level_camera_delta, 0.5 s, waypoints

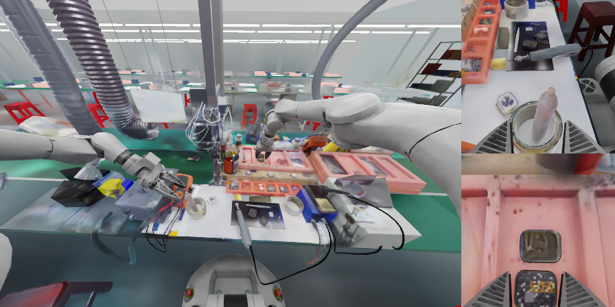R 212 546 679, 3 94 35, 99 1 -11, 52. L -229 498 364, 72 68 -11, -12 -3 -99, 54. Base. Camera 654, 1 61 80, 100 -1 0

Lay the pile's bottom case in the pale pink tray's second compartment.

R502493490498499499501 L500500500500500500501 B500500500
